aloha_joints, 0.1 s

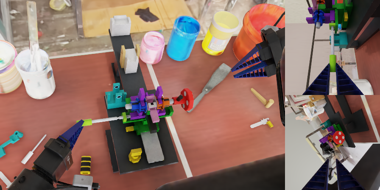R joints -38 -84 34 -90 -144 71 -60, 356 -207 342, 9 82 -57, -49 -46 -74, 18. L joints 9 35 -11 -89 152 46 -51, 365 171 197, 68 -73 0, 0 0 -100, 15. Camera 38 198 856, 49 -26 -83, -28 -95 14
[0.165, 0.603, -0.188, -1.545, 2.650, 0.804, -0.890, 0.14, -0.666, -1.461, 0.590, -1.575, -2.508, 1.231, -1.039, 0.18]

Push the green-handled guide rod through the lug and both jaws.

[0.178, 0.594, -0.201, -1.582, 2.640, 0.764, -0.891, 0.11, -0.666, -1.461, 0.590, -1.575, -2.508, 1.231, -1.039, 0.18]
